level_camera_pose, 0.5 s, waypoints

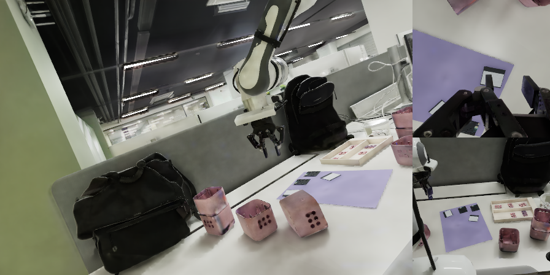R 185 195 739, -3 100 2, -85 -4 53, 36. Camera 399, -3 7 100, 93 36 0
R546549435497600502415496553036

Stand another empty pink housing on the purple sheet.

R494549430497600503428496569036
